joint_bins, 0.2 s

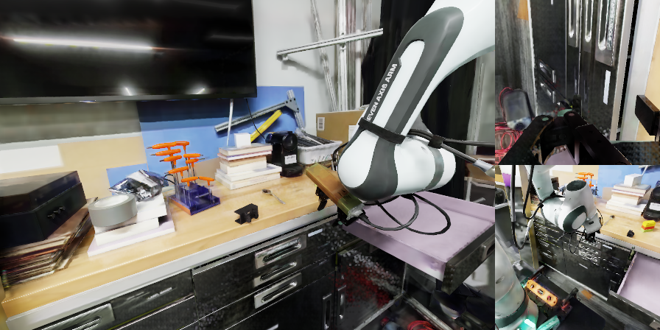R joints -10 3 9 -159 7 191 76, 500 -20 363, 47 -1 -88, 88 9 47, 54. Camera 89 383 657, 91 -36 -23, -38 -92 -7

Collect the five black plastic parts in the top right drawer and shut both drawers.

134 165 128 145 126 171 132 163
